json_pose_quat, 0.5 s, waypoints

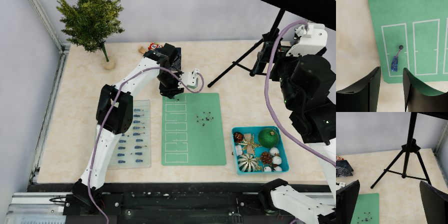R 315 -265 424, 99 -7 -11, -8 -100 -4, 86. L 450 20 41, 2 -45 -89, -99 12 -8, 35. Camera -155 16 959, 49 2 -87, 0 -100 -2
{"right": {"position": [0.315, -0.265, 0.424], "rotation": [0.009, 0.744, -0.043, 0.666], "gripper": 0.086}, "left": {"position": [0.450, 0.020, 0.041], "rotation": [0.144, 0.638, -0.734, 0.180], "gripper": 0.035}}

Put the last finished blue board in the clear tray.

{"right": {"rotation": [0.009, 0.744, -0.044, 0.667]}, "left": {"position": [0.449, 0.020, 0.024], "rotation": [0.142, 0.635, -0.739, 0.173], "gripper": 0.034}}
